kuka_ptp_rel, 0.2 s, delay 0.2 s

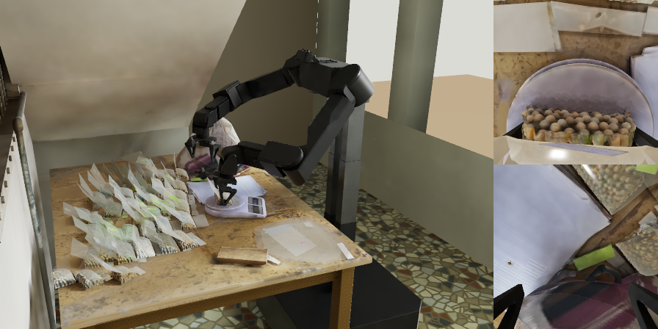R joints -56 43 73 -90 -65 -3 81, 452 -225 122, 4 1 -100, 67 -74 2, 99. L joints 48 -17 -77 86 57 60 -71, 456 63 53, 20 -2 -98, -9 -100 1, 89. Camera 940 1689 808, -32 -88 -34, -94 34 0

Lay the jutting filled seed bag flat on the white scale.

L: PTP_REL {A1 0.05, A2 0.00, A3 -0.16, A4 -0.24, A5 0.00, A6 -0.14, A7 -0.07}
L: GRIP(100.0)
